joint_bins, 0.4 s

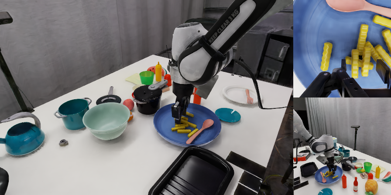R joints 18 29 -12 -118 10 147 -11, 587 55 35, 0 -1 -100, -18 98 -1, 54. Camera 295 572 492, 57 -63 -53, -76 -65 -4

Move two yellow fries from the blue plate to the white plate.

127 128 129 128 128 127 128 40
